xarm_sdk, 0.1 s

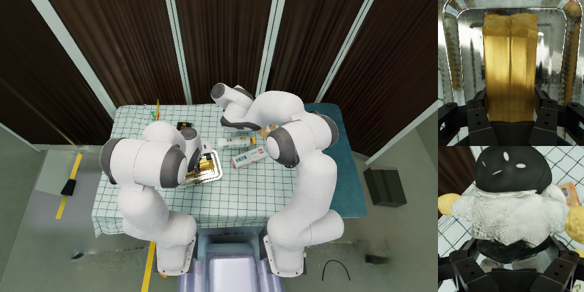R 626 -63 139, 31 -36 -88, -75 -66 0, 78. L 354 172 41, 0 0 -100, -97 -26 0, 49. Camera -156 26 1208, 47 2 -88, 1 -100 -2
right.set_servo_cartesian([626.1, -63.0, 139.0, 179.9, -28.3, -48.9])
right.set_gripper_position(778)
left.set_servo_cartesian([353.7, 171.9, 41.3, -179.9, 0.1, -75.1])
left.set_gripper_position(492)

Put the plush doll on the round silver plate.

right.set_servo_cartesian([626.4, -62.0, 138.1, 179.9, -28.4, -48.7])
right.set_gripper_position(379)
left.set_servo_cartesian([354.9, 172.9, 32.6, -179.7, 0.0, -75.1])
left.set_gripper_position(491)
